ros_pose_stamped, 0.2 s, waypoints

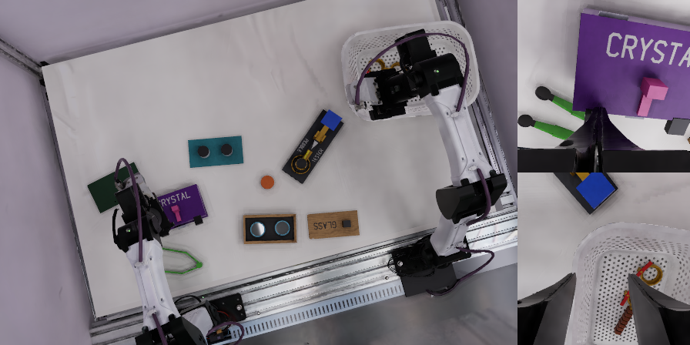R 411 -227 188, 8 52 -85, 100 -1 8, 46. L 262 352 71, 20 4 -98, 24 -97 1, 0. Camera 219 108 1322, 8 -2 -100, -26 -97 0
right_pose: {position: {x: 0.4105, y: -0.2271, z: 0.1878}, orientation: {x: -0.678, y: -0.683, z: -0.220, w: 0.160}}
right_gripper: {position: 0.0458}
left_pose: {position: {x: 0.2617, y: 0.3516, z: 0.0708}, orientation: {x: -0.987, y: -0.122, z: -0.101, w: 0.006}}
left_gripper: {position: 0.0000}

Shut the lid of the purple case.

right_pose: {position: {x: 0.3922, y: -0.1935, z: 0.1883}, orientation: {x: -0.655, y: -0.714, z: -0.192, w: 0.159}}
right_gripper: {position: 0.0477}
left_pose: {position: {x: 0.2529, y: 0.3513, z: 0.0530}, orientation: {x: -0.988, y: -0.126, z: -0.083, w: 0.008}}
